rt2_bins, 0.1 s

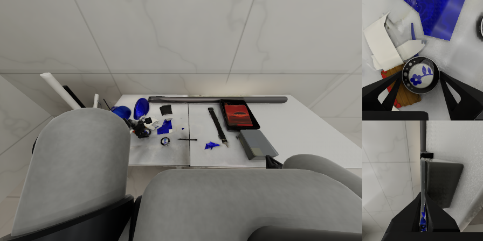R 314 -438 83, 100 0 -7, -7 0 -100, 7. L 548 340 18, 27 -29 -92, -88 -47 -11, 83. Base. Camera 64 60 650, 69 0 -72, 0 -100 0

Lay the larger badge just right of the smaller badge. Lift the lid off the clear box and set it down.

0 126 128 128 128 128 128 255 128 127 133 128 128 128 49 128 128 128
